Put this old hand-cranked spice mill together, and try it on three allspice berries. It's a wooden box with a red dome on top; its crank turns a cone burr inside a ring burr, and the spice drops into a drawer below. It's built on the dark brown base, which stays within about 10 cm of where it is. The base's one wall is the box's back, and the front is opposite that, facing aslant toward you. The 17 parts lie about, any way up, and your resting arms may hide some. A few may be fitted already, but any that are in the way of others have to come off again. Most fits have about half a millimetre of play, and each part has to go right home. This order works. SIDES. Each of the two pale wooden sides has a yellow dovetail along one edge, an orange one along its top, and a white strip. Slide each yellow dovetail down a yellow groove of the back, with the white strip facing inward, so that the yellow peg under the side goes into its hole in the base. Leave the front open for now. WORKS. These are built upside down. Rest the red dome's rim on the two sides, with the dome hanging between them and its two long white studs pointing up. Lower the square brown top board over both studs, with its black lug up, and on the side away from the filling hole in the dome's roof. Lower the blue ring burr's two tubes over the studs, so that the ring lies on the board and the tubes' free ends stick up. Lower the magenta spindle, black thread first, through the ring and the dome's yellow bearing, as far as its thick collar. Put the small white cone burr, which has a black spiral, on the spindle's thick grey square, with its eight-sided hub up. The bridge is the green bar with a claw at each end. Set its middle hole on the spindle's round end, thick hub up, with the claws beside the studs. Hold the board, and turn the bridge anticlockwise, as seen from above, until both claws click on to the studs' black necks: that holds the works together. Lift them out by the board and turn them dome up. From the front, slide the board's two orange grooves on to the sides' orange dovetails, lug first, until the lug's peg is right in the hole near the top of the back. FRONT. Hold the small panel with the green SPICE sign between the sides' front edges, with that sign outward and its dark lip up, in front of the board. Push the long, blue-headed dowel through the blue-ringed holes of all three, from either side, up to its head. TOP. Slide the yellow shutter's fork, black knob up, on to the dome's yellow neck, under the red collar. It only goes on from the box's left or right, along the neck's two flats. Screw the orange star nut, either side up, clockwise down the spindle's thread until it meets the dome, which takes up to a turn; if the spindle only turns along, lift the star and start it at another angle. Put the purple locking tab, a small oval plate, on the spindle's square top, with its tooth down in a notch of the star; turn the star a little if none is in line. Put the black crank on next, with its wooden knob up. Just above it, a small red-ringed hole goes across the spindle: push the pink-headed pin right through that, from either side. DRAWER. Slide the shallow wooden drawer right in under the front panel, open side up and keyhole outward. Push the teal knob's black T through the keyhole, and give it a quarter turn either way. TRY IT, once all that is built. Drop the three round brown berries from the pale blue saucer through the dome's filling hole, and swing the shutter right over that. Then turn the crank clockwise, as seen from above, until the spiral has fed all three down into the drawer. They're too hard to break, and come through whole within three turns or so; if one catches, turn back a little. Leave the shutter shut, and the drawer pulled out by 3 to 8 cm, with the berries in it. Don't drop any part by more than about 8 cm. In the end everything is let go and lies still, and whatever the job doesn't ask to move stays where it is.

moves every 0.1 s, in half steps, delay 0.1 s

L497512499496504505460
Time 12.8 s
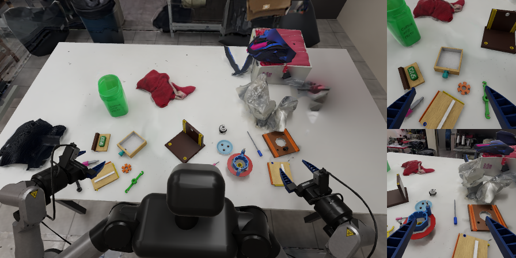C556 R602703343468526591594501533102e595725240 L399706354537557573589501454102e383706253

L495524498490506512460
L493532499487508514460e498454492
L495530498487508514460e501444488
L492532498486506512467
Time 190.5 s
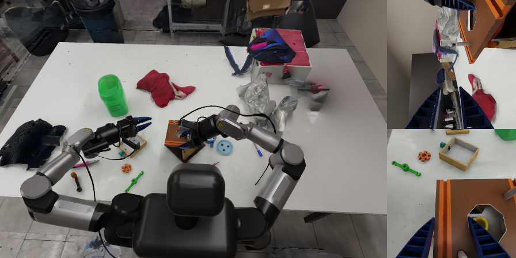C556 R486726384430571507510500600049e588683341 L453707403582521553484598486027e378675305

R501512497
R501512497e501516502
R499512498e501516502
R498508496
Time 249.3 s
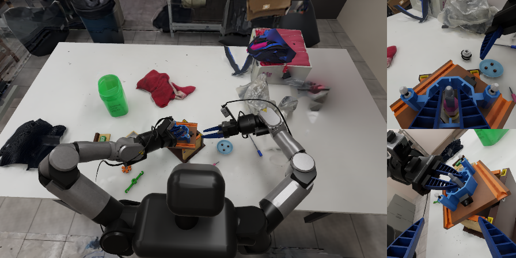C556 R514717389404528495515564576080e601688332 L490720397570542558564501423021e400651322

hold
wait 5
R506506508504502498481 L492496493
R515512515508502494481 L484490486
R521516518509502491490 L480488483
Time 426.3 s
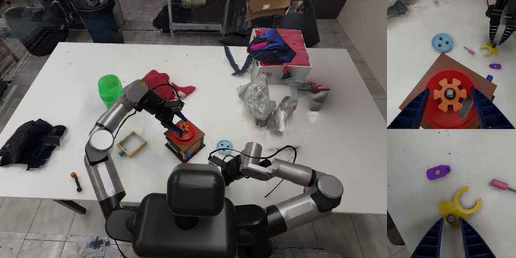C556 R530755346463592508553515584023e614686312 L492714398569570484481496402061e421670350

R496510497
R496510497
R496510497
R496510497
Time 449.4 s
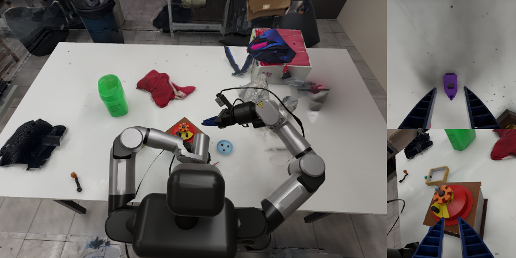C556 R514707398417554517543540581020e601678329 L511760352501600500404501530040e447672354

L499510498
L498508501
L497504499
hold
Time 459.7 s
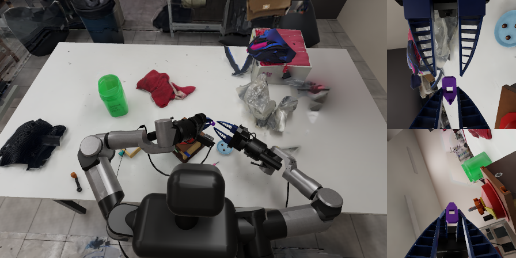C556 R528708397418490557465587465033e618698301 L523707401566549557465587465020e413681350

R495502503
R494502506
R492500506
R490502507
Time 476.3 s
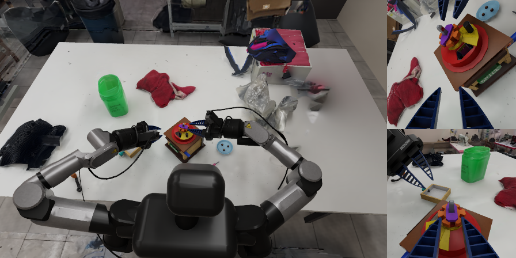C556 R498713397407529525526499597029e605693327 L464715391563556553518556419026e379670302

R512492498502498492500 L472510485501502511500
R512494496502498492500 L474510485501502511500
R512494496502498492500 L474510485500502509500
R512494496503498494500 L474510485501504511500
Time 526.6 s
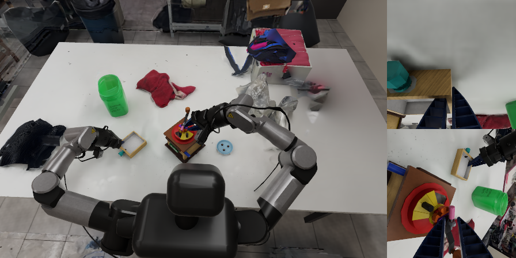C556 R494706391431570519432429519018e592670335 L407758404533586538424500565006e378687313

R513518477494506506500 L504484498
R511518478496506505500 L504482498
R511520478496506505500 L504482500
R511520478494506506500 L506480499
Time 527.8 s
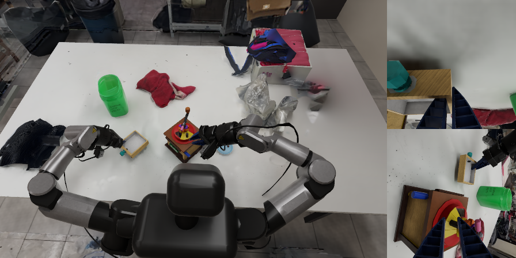C556 R500715378426564520443425534018e606673322 L411752401533587537425501566006e378683311

R511520478494506506500 L517488493
R512522476496506505500e517512477 L514488493501502502494
R513522477493506504500 L518490491
R510518476494504506500 L522492491
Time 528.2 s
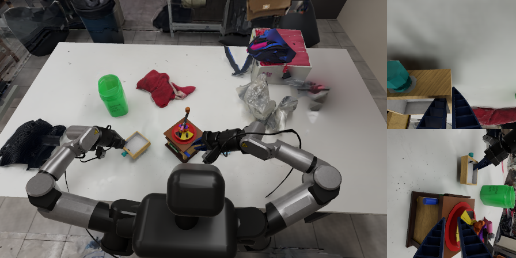C556 R503718373425563521447424539018e609674317 L414751399533587537425501566006e378682310

R511516478494506506500 L524496490502502499494
R513518477494506506500 L523496488
R510518476494506506500 L522498486
R513522477493506504500 L522500486501502502494
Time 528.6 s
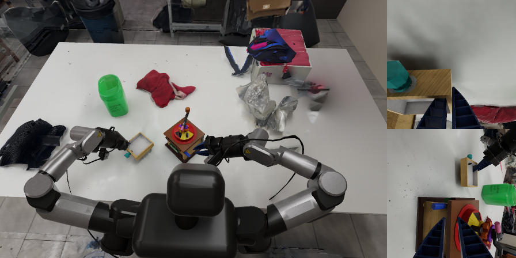C556 R505721369423560521452424543018e612674312 L419750397534586537425501567006e377680309

R512522476493504504500 L522500486
R513520477494506506500 L522500486
R509514486495504503500 L522498486500502500494
R503508494 L524500485
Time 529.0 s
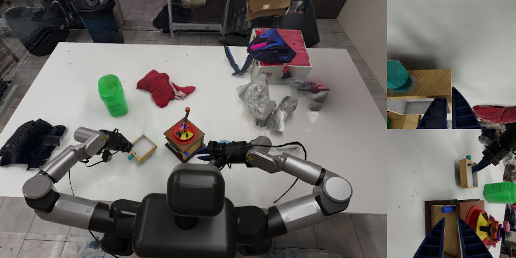C556 R507724365422558522456424548018e614674307 L424751394534587537426500567006e378679308

L527498486502502499494
L527498486
L524500485501502502494
L524500485
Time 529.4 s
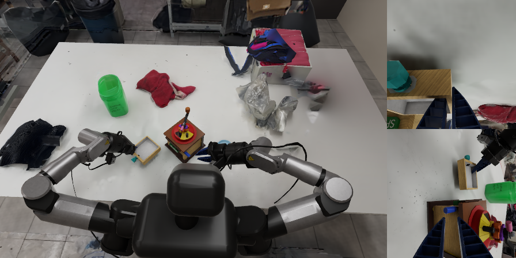C556 R507724364422559521456424548018e615674307 L428751392534586537426500568006e378678307

L527498486500504500494
L518496491
L518496491
L524498490
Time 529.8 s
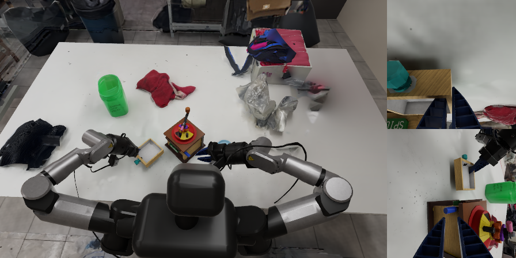C556 R507724364422559521456424549018e615674307 L433751388534587536427501569006e378677307

L527496488
L527496488
L527496488503504501494
L529496487
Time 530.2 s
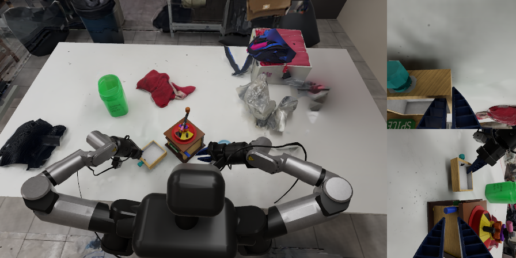C556 R507724364422559521456424549018e615674307 L437752386534587536427500569006e378677307

L529496487
L520496491
L519498492
L523498492502502499494
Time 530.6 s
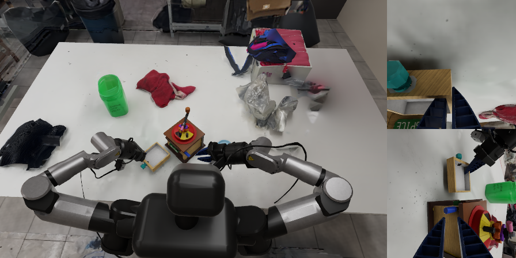C556 R507724364422559521456424549018e615674307 L442752383534587536428500569006e378677307

L527498490
L523498492
L520498494
L518498495500504500494e498516505
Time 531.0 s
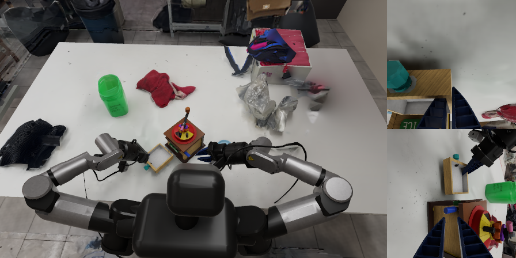C556 R507724364422559521456424549018e615674307 L446752381535587536428500570006e378679308

L517498493e498516505
L515500494
L512500493
L511498494
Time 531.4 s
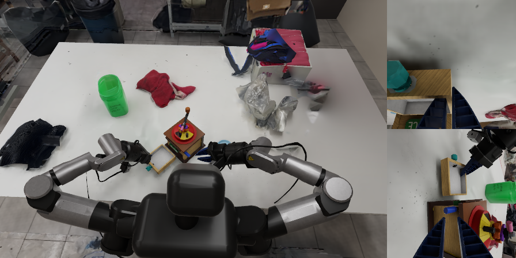C556 R507724364422559521456424549018e615674307 L449752380535587535429500571006e378681310

L511500499
L510500502
L510502502
L508502502
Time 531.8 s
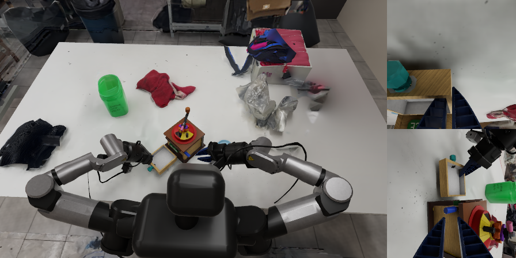C556 R507724364422559521456424549018e615674307 L450753380535587535429500571006e378682311

L510504502
L509502500
L509502500
L507502501
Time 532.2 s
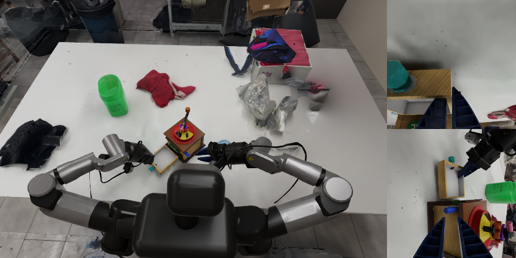C556 R507724364422559521456424549018e615674307 L452753380535587535429500571006e378684312

L510504502
L510504502
L509502500
L504500500
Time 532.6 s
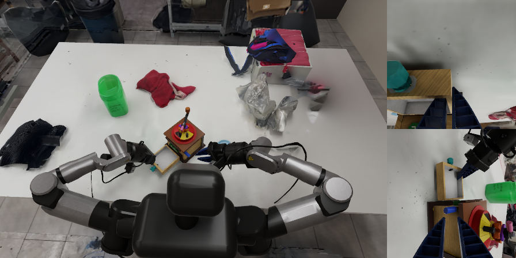C556 R507724364422559521456424549018e615674307 L454754380535587535429500571006e378686314

hold
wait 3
L502500499
L504502498
L505502502
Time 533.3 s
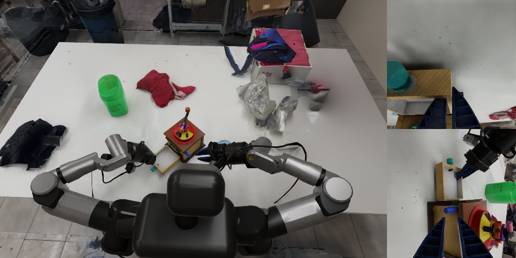C556 R507724364422559521456424549018e615674307 L454755380535587535430500571006e378687314

L506500503
L506498506
L505500509
L504500507
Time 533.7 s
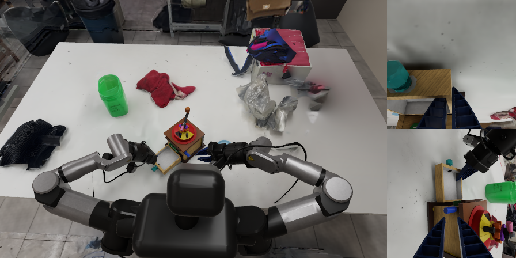C556 R507724364422559521456424549018e615674307 L455755381535587535430500571006e379688316

L505500504
L504500507
L505500509
L504500507
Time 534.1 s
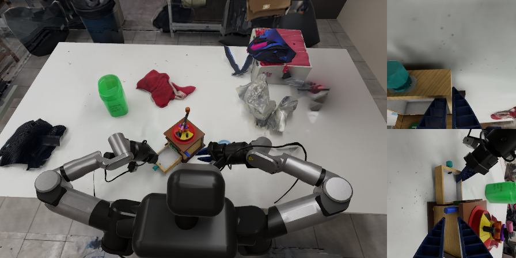C556 R507724364422559521456424549018e615674307 L457755382535587535430500571006e379689317

L503500505
L503500505
L504500507
L506500508
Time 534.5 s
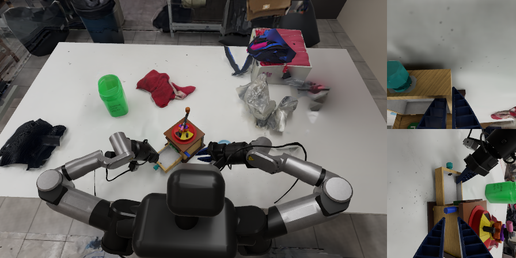C556 R507724364422559521456424549018e615674307 L458755383535587535430500571006e380690319

L506500508
L503500505
L503500505
L504500507
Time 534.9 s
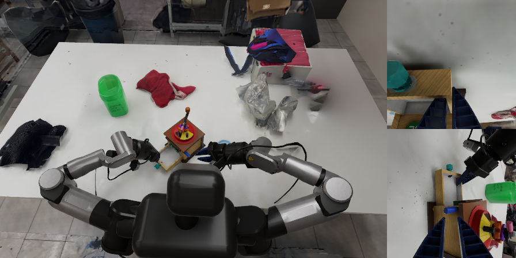C556 R507724364422559521456424549018e615674307 L459755384535587535430500571006e381692320

L505500509
L506500508
L506500506
L503500505
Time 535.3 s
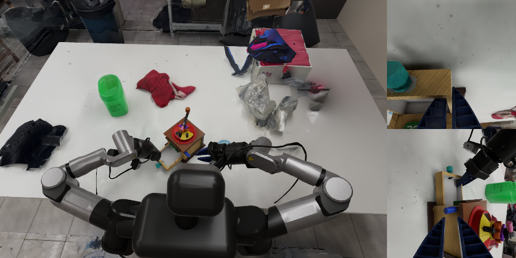C556 R507724364422559521456424549018e615674307 L460754385535587535430500571006e381693322

L506500506
L506500508
L506500508
L503500505
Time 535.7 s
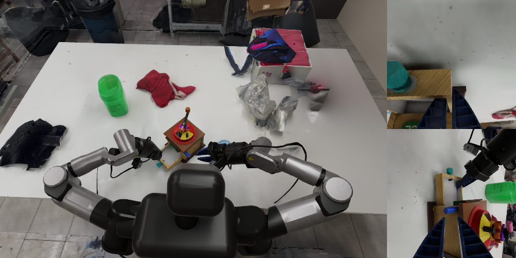C556 R507724364422559521456424549018e615674307 L461754386535587535430500571006e382694324

L503500505
L506500506
L506500508
L506500508
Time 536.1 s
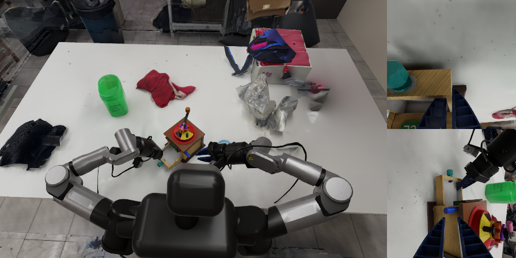C556 R507724364422559521456424549018e615674307 L462754387535587535430500571006e383695325

L503500505
L503500505
L506500506
L506500508
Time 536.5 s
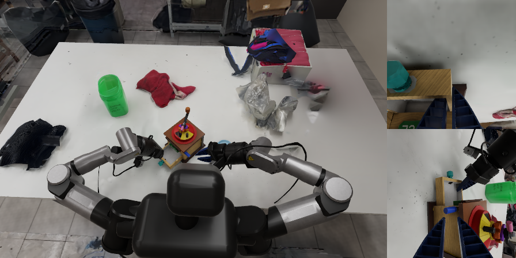C556 R507724364422559521456424549018e615674307 L463755388535587535430500571006e384696326

L506500508
L503500505
L503500505
L506500506
